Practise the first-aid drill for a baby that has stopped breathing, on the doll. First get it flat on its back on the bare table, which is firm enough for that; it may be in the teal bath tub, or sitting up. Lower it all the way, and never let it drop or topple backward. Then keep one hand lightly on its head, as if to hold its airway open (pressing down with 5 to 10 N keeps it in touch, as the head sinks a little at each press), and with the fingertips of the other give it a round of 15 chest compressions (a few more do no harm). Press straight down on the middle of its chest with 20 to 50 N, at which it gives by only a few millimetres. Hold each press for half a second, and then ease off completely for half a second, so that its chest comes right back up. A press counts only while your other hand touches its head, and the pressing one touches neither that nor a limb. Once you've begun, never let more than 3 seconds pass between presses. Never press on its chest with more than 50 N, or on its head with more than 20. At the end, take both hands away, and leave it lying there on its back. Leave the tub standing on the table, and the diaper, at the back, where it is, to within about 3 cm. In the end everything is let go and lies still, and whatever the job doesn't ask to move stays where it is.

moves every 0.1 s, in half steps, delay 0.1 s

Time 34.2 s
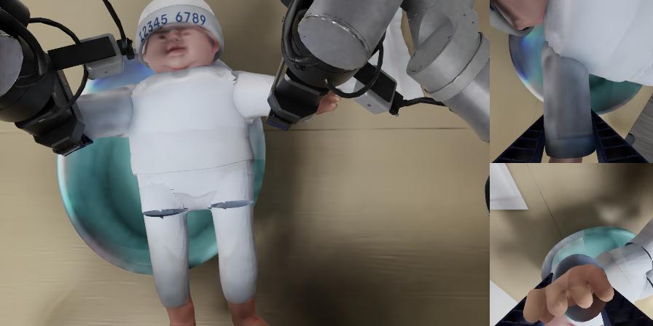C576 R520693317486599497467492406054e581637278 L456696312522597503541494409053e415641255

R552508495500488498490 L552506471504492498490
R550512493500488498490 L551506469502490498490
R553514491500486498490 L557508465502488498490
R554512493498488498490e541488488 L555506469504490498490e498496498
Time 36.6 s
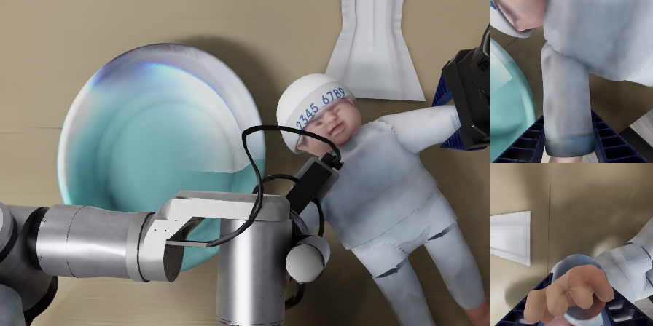C576 R577713314489599491516493402054e615635263 L523718278523595521579495439053e445656265

R532552495 L531546489500496502490
R530552495498496496490 L529546489500496500490
R530558497500494498490 L531552491498494500490
R522552496 L519548490
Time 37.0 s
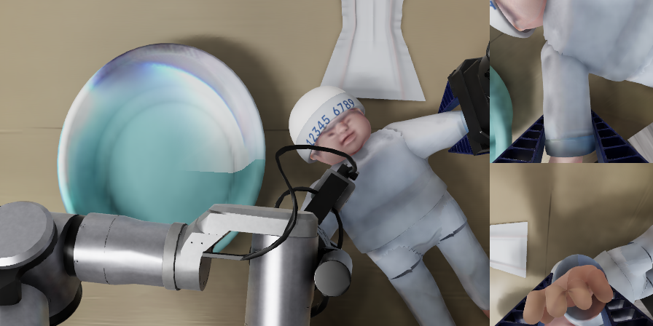C576 R583723314490599491520493402054e615639262 L530728276522595522581495442053e451660264

R514542495 L510538495
R508536497 L502530500
R508534495 L500528498
R506532495 L500526498
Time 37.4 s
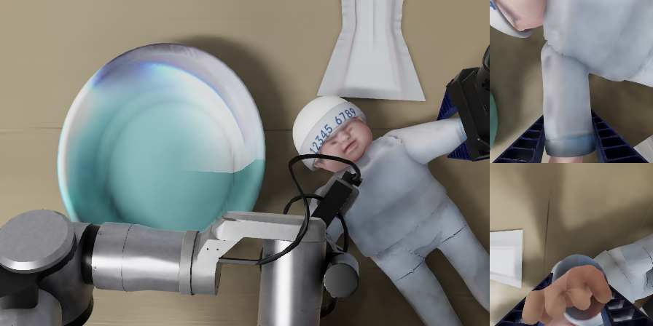C576 R584730314490599491520493402054e613643262 L532735275522595522582494443053e454664262

R506530495498500496490 L500526498
R516536499501490506490 L498526496506502497490
R522540504503482516490 L495526492512504497490
R520528498501492510490 L497516490508504497490
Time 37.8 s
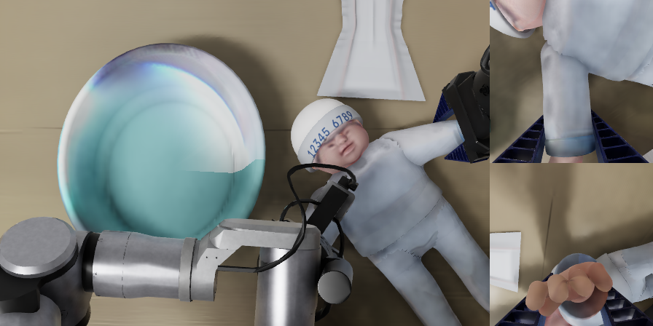C576 R586736315486599491526495404054e611646262 L532740275523594525581495442053e453666260

R514528497505496508490 L495518490506502499490
R512532501507494511490 L495520494508502499490
R512532499505494512490 L495518494508502497490
R508524497505496508490 L498512496
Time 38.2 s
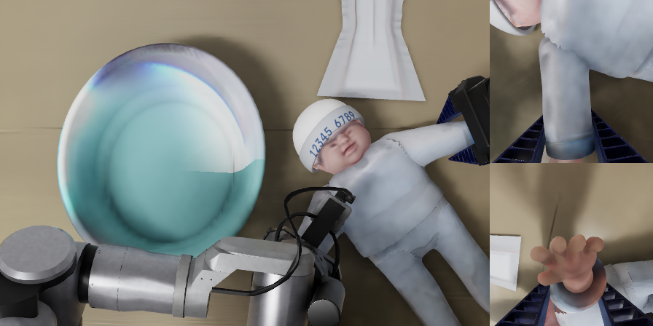C576 R588741316478597495531502405054e611649261 L532744274526592530580497440053e451669258

R506520495505498506490 L498510496504500500490
R503520494503500506490 L498512498506500499490
R503520494503500506490 L498512498
R501520494503498506490 L498510498504502500490
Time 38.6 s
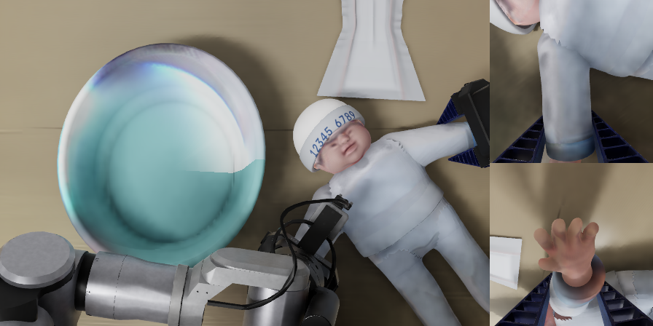C576 R589744316473596498532507406054e611651260 L532746274527590534580499440053e450670257

R501520494503498506490 L498510498
R501522494503500506490 L498510498504500500490
R499516492 L500506500
R499512492
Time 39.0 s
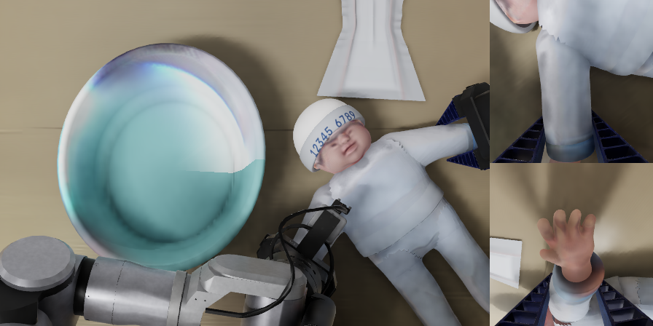C576 R589746317469595501532511406054e611653259 L531747274528589536580500439053e450671256

R499508492
R499508492
R499508492
R499508492
R499508492
R499506492
R499504492
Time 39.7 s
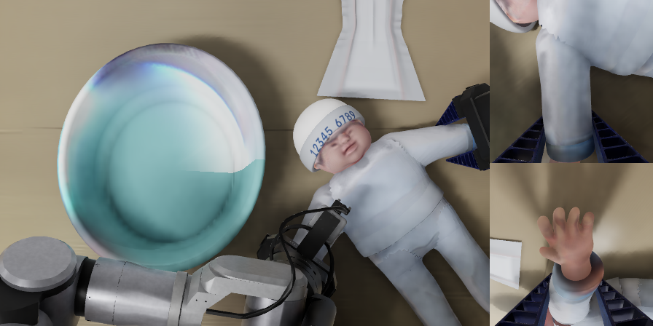C576 R589747317468595501532512406054e611653259 L531747274527589536580500440053e450671256

R499504494
R499504494
R499502494
R499502494
R499502494
R499502494
R499502494
R499502494
R499502494
R499502494
R499502494498498500530 L500500500500500500532
R499502494498498500530 L500500500500500500532
R500502498500500500524 L500500500500500500525
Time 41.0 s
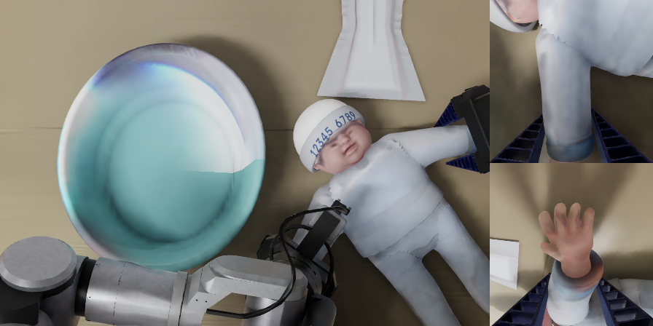C576 R588747316468595500532511406068e611654259 L531747274527589536580500440068e450671256

R506498503502500498506 L500500500500500500506
R506498501
R504500502
hold
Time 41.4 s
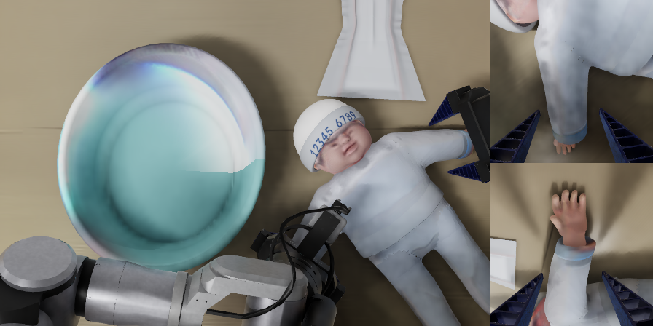C576 R588747315468595500533511406082e612653258 L531747274527589536580500440083e450671256

R502464500 L496454500500502498500
R500428498502500496500 L494406503500502496500
R491416493503500494500 L499384514501504492500
R481420486504498496500 L501386516501504492500
R474440480503498494500 L503418536501504490500e477474510
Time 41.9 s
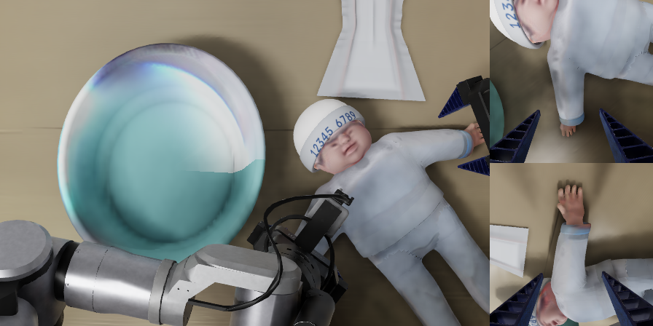C576 R588734314472596502531511406082e619646255 L530730275531588535579497438083e446665260

R468458479503498492500 L511446553501506488500e474484502
R464468477503498494500 L505462560499502488500
R462478477503500492500 L510478567501502488500
R455488474505498489500 L511496573501502488500
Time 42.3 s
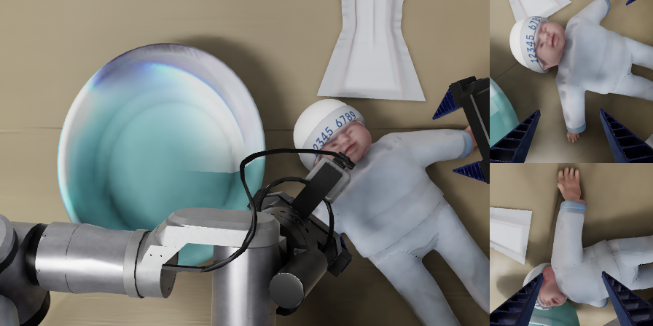C576 R582725311478597504531511406082e625640251 L533718286540585534575491435083e442660262

R449490473505498489500 L509504572499502488500
R468492483503498494500 L502502548499500492500
R468496483504498496500 L504502548499502492500
R462502477503500492500 L511502559499506490500
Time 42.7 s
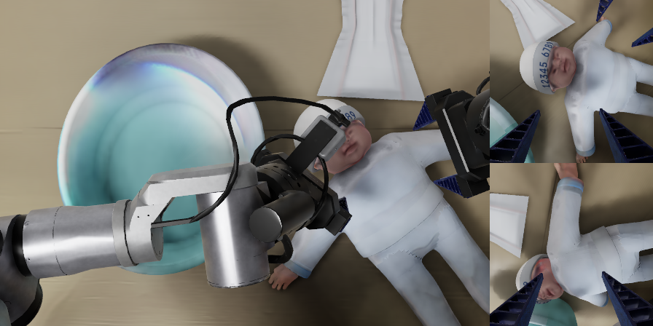C576 R575723306484598507531512406082e625638251 L535718298548582532572485433083e440658262

R451502474503498492500 L507502572501502490500
R464500481501498494500 L505502550499500492500e508506499
R470500483501498494500 L506502540499500494500e510508499
R473500486503500494500 L507504535499500492500
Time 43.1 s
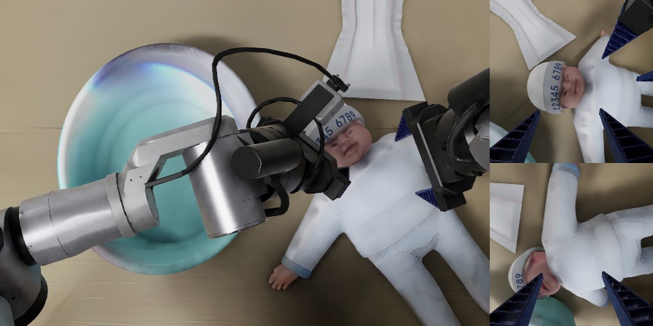C576 R568724302490599509531512406082e624639253 L538719309554578531569480430083e441658263

R472500484 L505504534497500494500
R479500488502498498500 L505502528498502496500
R483502492502500496500 L504498524500500496500
R485500491 L502500518
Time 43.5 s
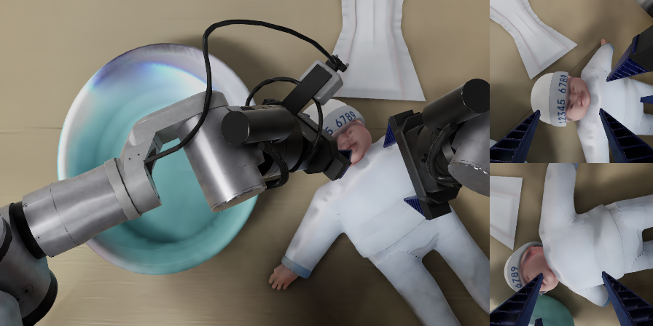C576 R563724300493599511532512406082e622640255 L539719315557576530567477430083e443658264

R487500493 L503500514500502498500
R489500495500498498500 L503500514
R489500495 L501500514500500496500
R489500495 L503500512
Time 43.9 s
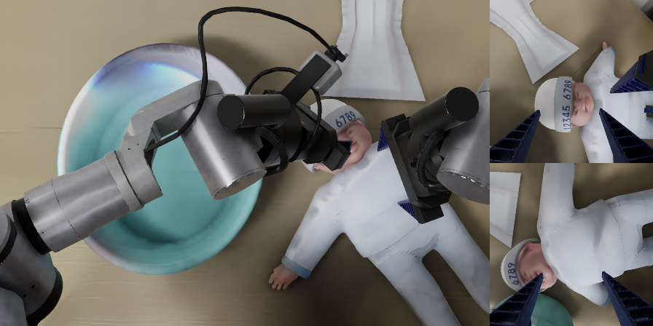C576 R561724299494599511532512406082e621641256 L539719318559575529566476429083e444658264

R491500495502500498500 L501502512
R494500497 L501500506
R494500497
hold
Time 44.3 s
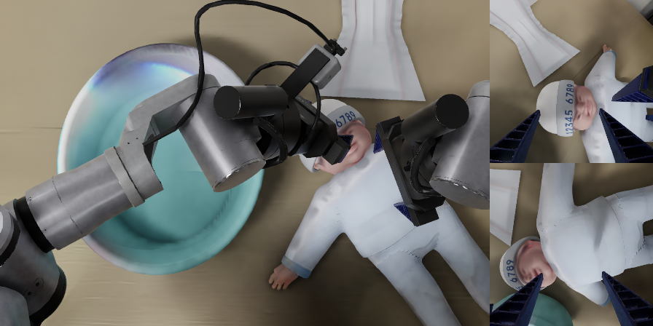C576 R560724298495599511532512406082e620641256 L540719320560575529566475429083e445658264

hold
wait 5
R500504500500500500460 L502506500500500500460
R498508502500500500460 L504512502500500500460
R498512504500500500460 L508520501500500500460
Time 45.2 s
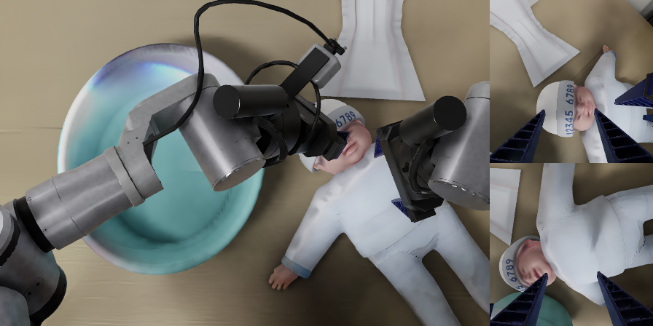C576 R559725298496599512532512406060e620641257 L540719321560575529566475429059e445658264

R498516504500500500460 L508526501500500500460
R498518502498500500462 L506526499500500500463
R498516500498500500478 L506524499500500500480
R500510502 L504516500
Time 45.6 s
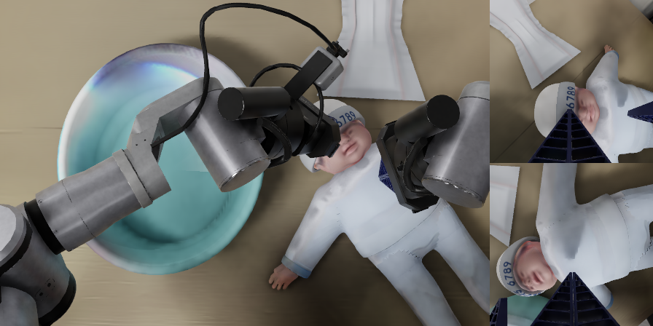C576 R559727299496599511533512406001e619643257 L542723321560574530566475429001e448660264

R500510500 L504514500
R500510500 L504514500
R500510500 L504514498
R502510498 L498514498
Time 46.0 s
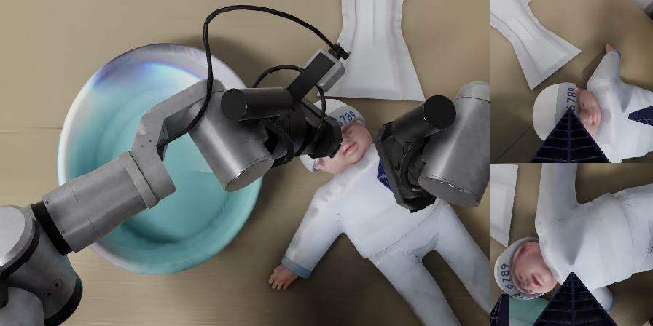C576 R559729300496599511532512406000e618644257 L542726322560574530566475429000e449661264

R503510494 L497514494
R505510491 L495514492
R504508496 L496510496
R504504498 L498508496
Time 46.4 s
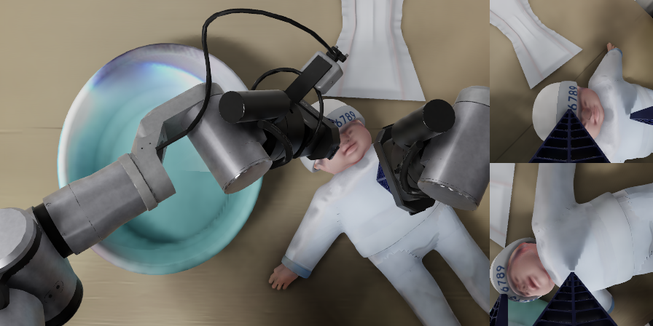C576 R559731299495599511533512406000e618645257 L542727321560574530566475429000e449661263

L498508496
L498508496
L498506496
L498506496
L500506496
L500506496
L500504496
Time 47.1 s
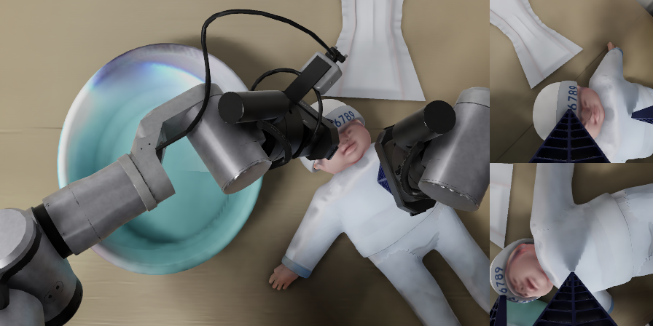C576 R559731299495599511533512406000e618645257 L542728321560574530566475429000e449661263

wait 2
L500502496
L498504496
L498504498
L500504498
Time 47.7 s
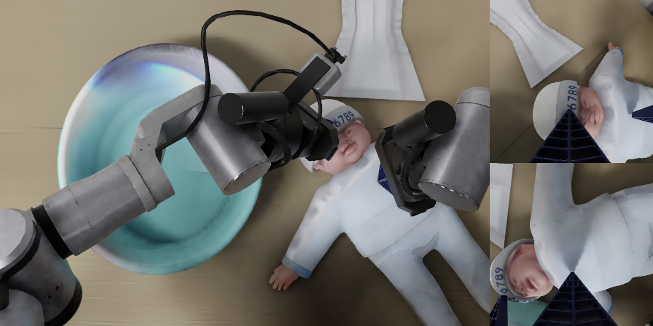C576 R559731299496599511532512406000e618645257 L542728321560574530566475429000e449662263

L500504498
L500504498
L498504498
L498504496
L498504496
L498504498
L498504498
L500504498
L500504498
L498504498
L498504496
R502506496 L498504496
R503510494 L498504496
R505512491 L498504498
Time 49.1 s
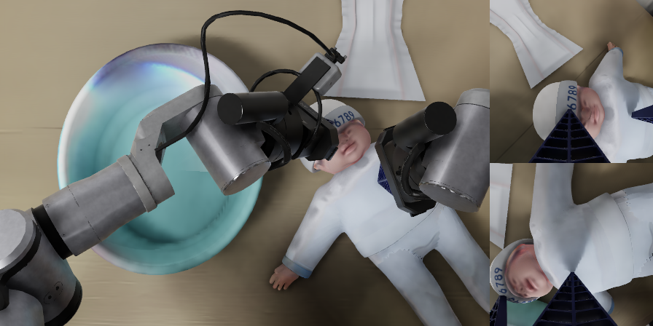C576 R559732298495599511532512406000e619645256 L542728321560574530566475429000e449662263

R503512494 L498504498
R503514492 L498504498
R505516489 L498504498
R505516489 L496504498
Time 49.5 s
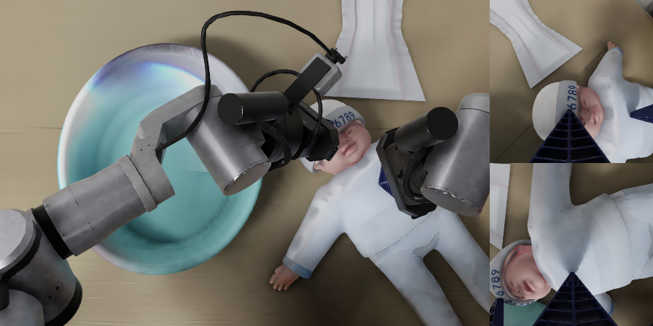C576 R560732298495599512533513406000e619645256 L542728321561574530566475429000e449662263

R505514489 L496504498
R503514490 L496504498
R503514490 L496504498
R503514490 L496504498
R503514490 L496504498
R503514490 L496504498
R503514490 L496504498
R503514490 L496504498
R503514490 L496504498
R503514490 L496504498
R503514490 L496504500
R503514490 L496504500
R503514490 L496504498
R498498498 L496504498
R493484507 L496504500
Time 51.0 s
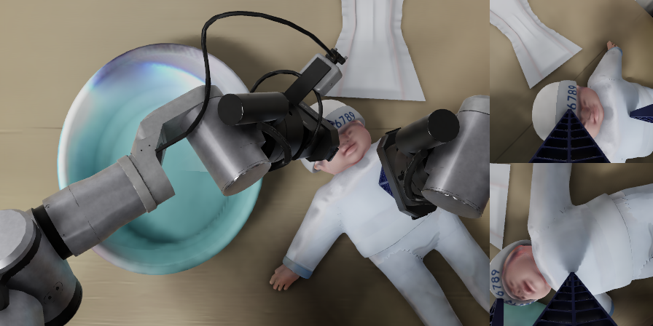C576 R560732298495599512533513406000e619645255 L542728321561574530566475429000e449662263

R495486507 L496504498
R497492506 L498504498
L498504498
L498504498
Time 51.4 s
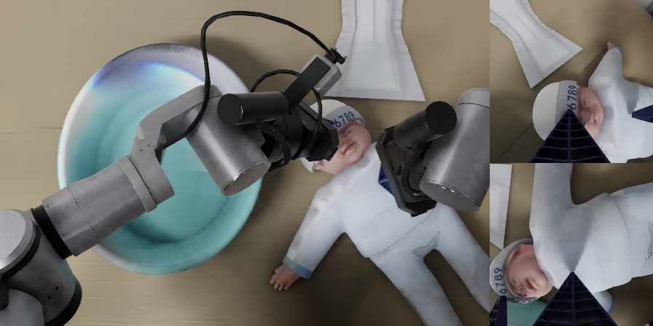C576 R559731299496599511532512406000e619645256 L542728321561574530566475429000e449662263

L498504498
L498504498
R505516491 L498504498
R510532481 L498504498
R510526479 L498504498
R508516483 L496504498
R507516485 L496504500
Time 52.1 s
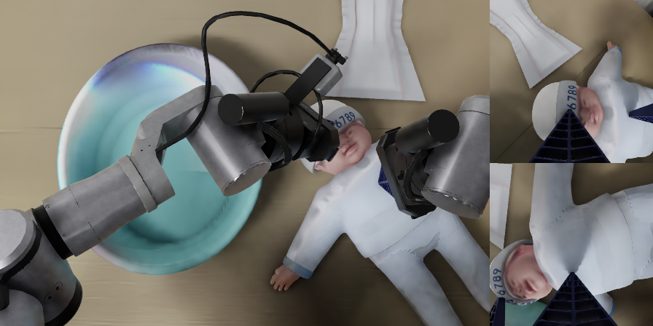C576 R560732298495599513533514407000e619645255 L542728321561574530566475429000e449662263

R507516485 L496504500
R507516485 L496504500
R507516485 L496504500
R501500494 L496504500
R494484505 L496504500
R496488504 L496504498
R497494506 L496504498
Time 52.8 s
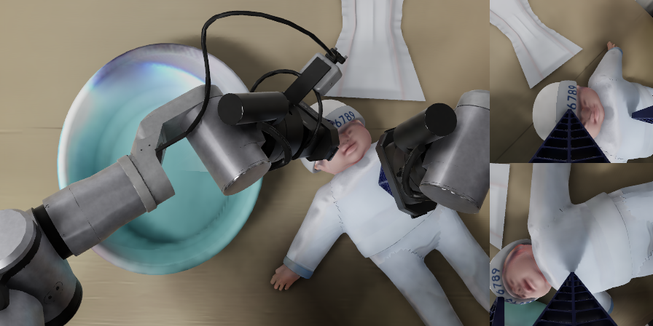C576 R559731298496599511532512406000e619645256 L542728321561574530566475429000e449662263

L496504498
L496504498
L496504498
L498504498
R505512491 L498504498
R509522485 L496504498
R512526481 L496504498
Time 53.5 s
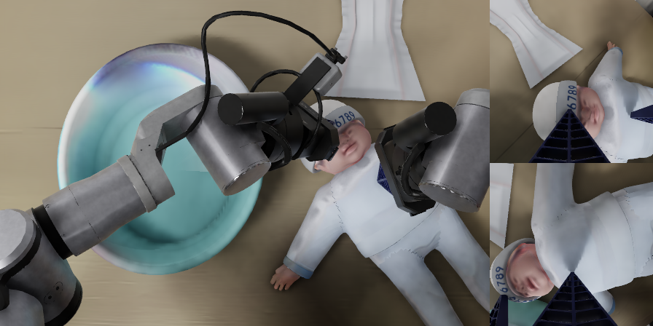C576 R559732298495599512533513406000e619645256 L542728321561574530566475429000e449662263

R509518485 L496504498
R509516487 L496504498
R507516487 L496504500
R507516487 L496504500
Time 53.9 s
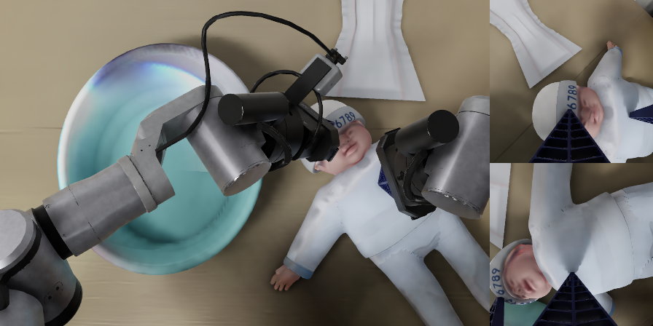C576 R560732298495599513533514407000e619645256 L542728321561574530566475429000e449662263

R507516487 L496504500
R507516487 L496504500
R507516487 L496504500
R502500498 L496504500
R497484508 L496504500
R497486506 L496504500
R497494506 L496504498
L498504498
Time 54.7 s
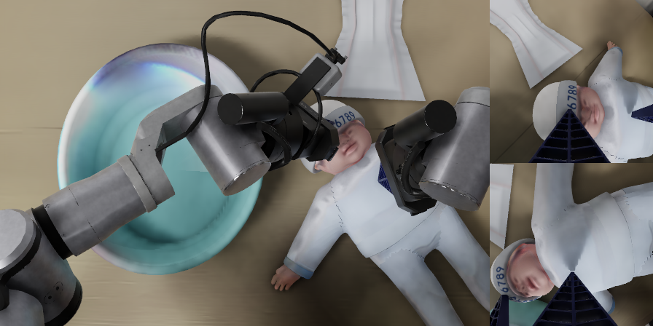C576 R559731299496599511532512406000e619645257 L542728321561574530566475429000e449662263

L498504498
L496504498
L496504498
L498504498
L498504498
L498504498
L498504498
L498504498
L498504498
L498504498
R507516489 L498504498
R512530479 L498504498
R512524479 L498504498
R509516485 L496504498
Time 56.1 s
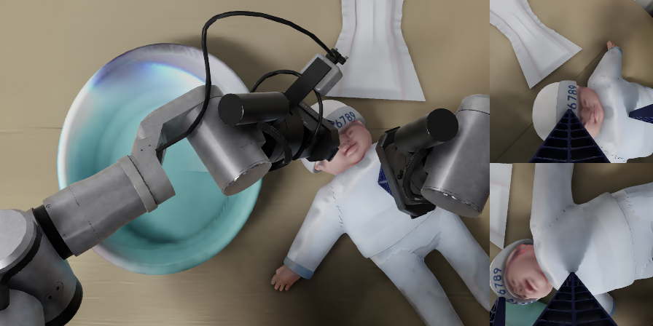C576 R560732298495599513533514407000e619645256 L542728321561574530566475429000e449662263

R507516485 L494504501
R509516485 L496504500
R509516485 L496504500
R507516485 L494504501
R501500494 L496504500
R496484504 L496504500
R496488504 L496504498
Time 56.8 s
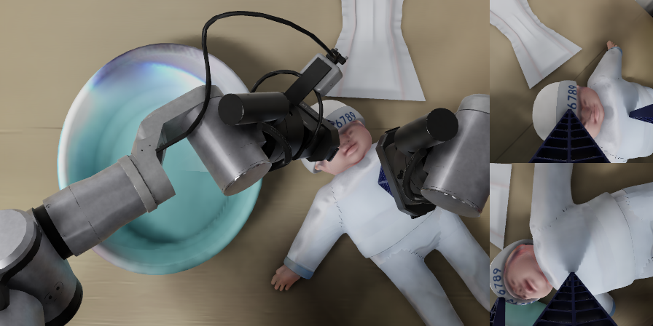C576 R560732298495599512532513406000e619645256 L542728321561574530566475429000e449662263

R497494506 L496504498
L496504498
L496504498
L496504498
L496504498
R505514489 L498504498
R512530481 L498504498
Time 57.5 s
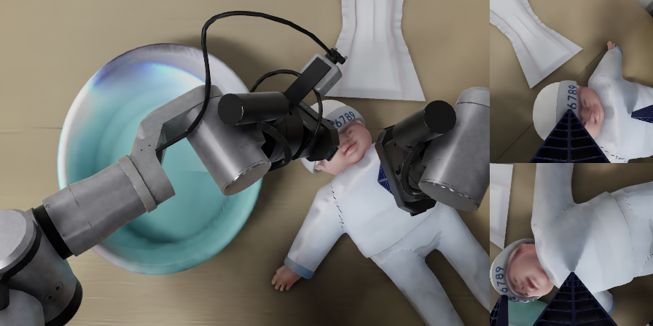C576 R559731299495599511533512406000e619645257 L542728321561574530566475429000e449662263

R512526481 L496504498
R509516485 L496504498
R509516487 L496504500
R509516487 L496504500
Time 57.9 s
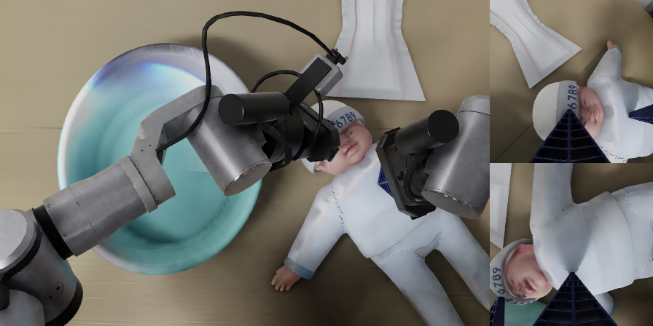C576 R560732298495599513533514407000e619645256 L542728321561574530566475429000e449662263

R509516487 L494504501
R509516487 L494504501
R502500496 L496504500
R497484506 L496504500
R497488506 L496504498
R499494506 L496504498
L496504498
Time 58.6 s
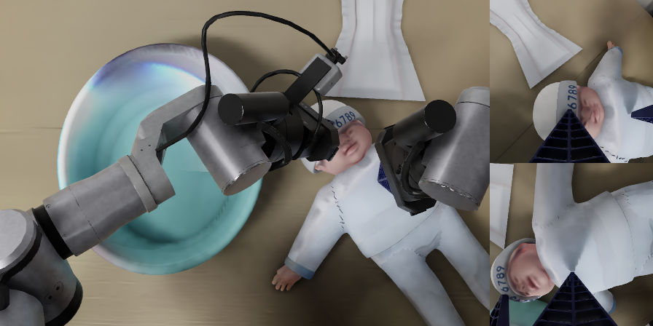C576 R559731299495599511532512406000e618645257 L542728321561574530566475429000e449662263

L496504498
L496504498
L496504498
R505512491 L498504498
R509522485 L498504498
R510526481 L496504498
R507518485 L496504498
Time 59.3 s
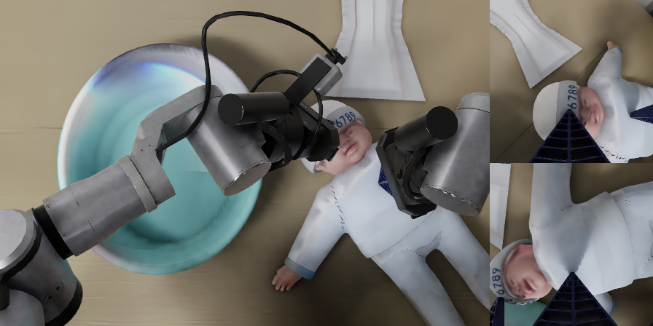C576 R560732298495599512533513406000e619645256 L542728321561574530566475429000e449662263

R507516487 L496504498
R507516487 L496504500
R507516487 L496504500
R507514487 L496504500
R507514487 L496504500
R507516487 L496504500
R500500498 L496504500
R495484507 L496504500
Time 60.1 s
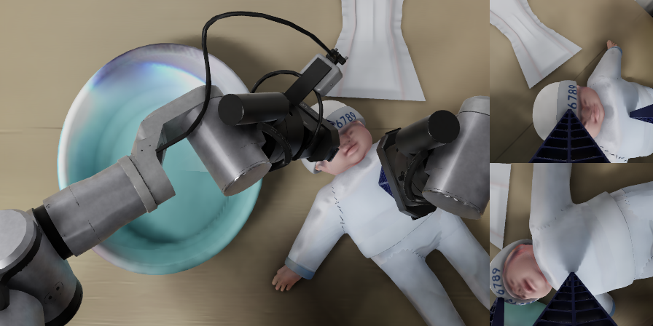C576 R560732298495599512532513406000e619645256 L542728321561574530566475429000e449662263

R495486507 L496504500
R497494506 L496504498
L496504498
L496504498
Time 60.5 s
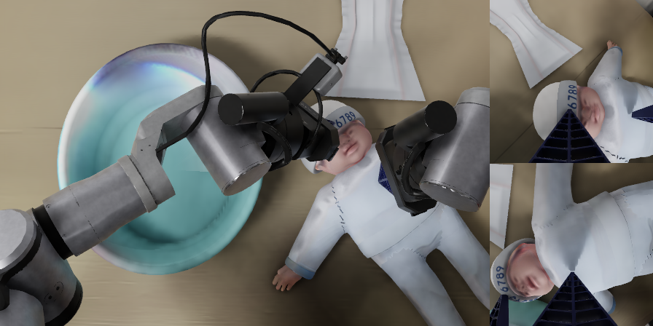C576 R559731299496599511532512406000e619644257 L542728321561574530566475429000e449662263

L496504498
L496504498
L496504498
L498504498
L498504498
L496504498
L496504498
L498504498
L498504498
R505516491 L496504498
R512530481 L496504498
R510524481 L498504498
R507516485 L496504500
R509516485 L496504500
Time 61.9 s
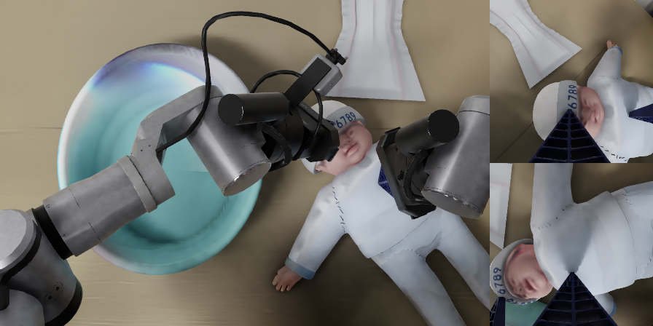C576 R560732298495599513533514407000e619645256 L542728321561574530566475429000e449662263

R509516485 L496504500
R507516485 L496504500
R507516485 L496504500
R502500496 L496504500
R496484504 L496504500
R496486504 L496504500
R497494506 L498502498
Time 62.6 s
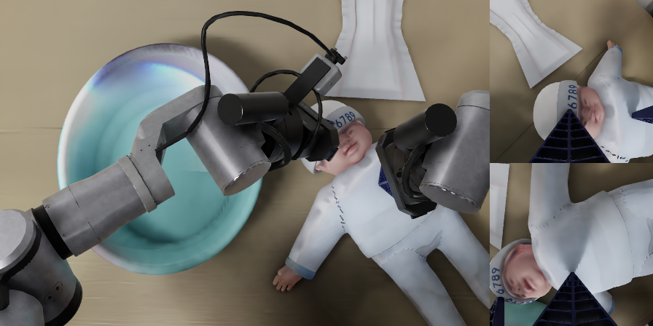C576 R559731298496599511532512406000e619645256 L542728321561574530566475429000e449662263

L498502498
L498504498
L498504498
L498502498
R507514491 L498502498
R512530481 L498504498
R512524481 L498504498
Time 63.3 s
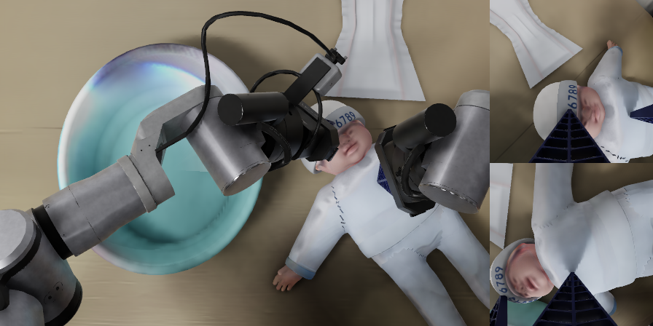C576 R559732298495599512533513406000e619645256 L542728321561574530566475429000e449662263

R509516485 L496504500
R509516485 L496502500
R509516485 L496502500
R509516485 L496502500
R509516485 L496502500
R502500496 L496502500
R497484506 L496504500
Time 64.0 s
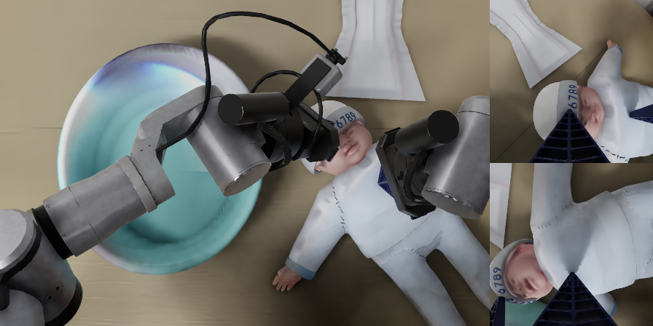C576 R560732298495599513533514407000e619645256 L542728321561574530566475429000e449662263

R497488506 L496504500
R497494506 L498502498
hold
hold
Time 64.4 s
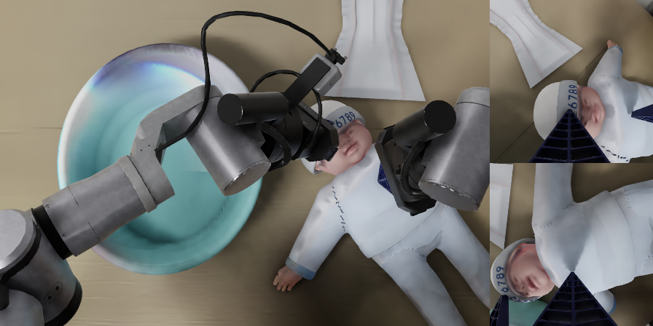C576 R559731299496599511532512406000e618645257 L542728321561574530566475429000e449662263

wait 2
R505512491
R509522485
R512526481
R509518485
R509516487 L498504500
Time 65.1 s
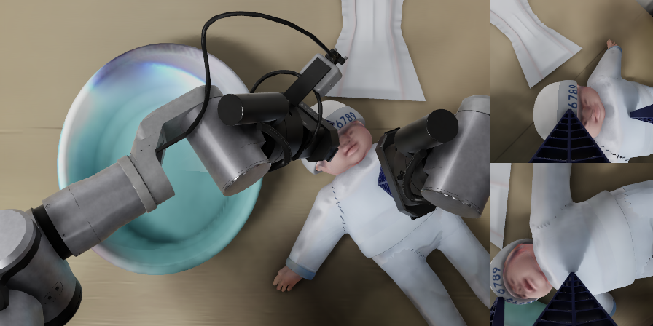C576 R559732298495599513533514407000e619645256 L542728321561574530566475429000e449662263

R509516487
R509516487
R509516487
R509516487
R509516487
R502500498
R497484506
R497486506
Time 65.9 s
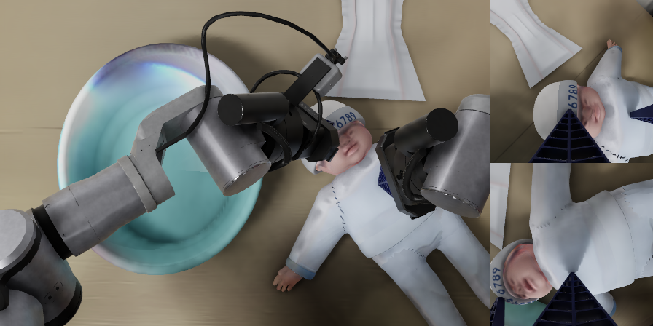C576 R560732298495599511532512406000e619645256 L542728321561574530566475429000e449662263

R497494506
hold
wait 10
R507516489
R512530481
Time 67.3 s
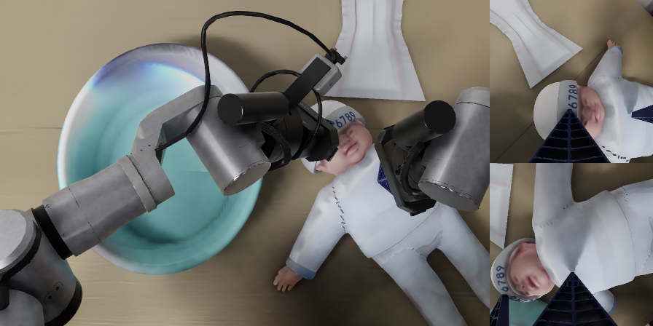C576 R559731299495599511532512406000e618645257 L542728321561574530566475429000e449662263

R512524481
R509516487 L496502498
R509516487 L496502498
R509516487
